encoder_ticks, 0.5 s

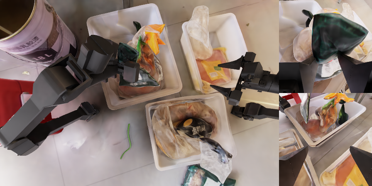R joints 0 71 75 -44 0 -1, 152 -128 287, 32 69 -65, 91 -41 1, 86. L joints -2 63 77 -59 -2 -32, 199 232 294, 49 -51 -71, -37 -86 36, 34. Camera 38 197 723, 11 -4 -99, 0 -100 4
2049,2855,2902,1542,2045,2036,86,2026,2768,2920,1382,2027,1680,34

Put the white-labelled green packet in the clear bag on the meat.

2049,2855,2902,1542,2045,2036,86,2008,2811,2897,1385,1998,1683,0
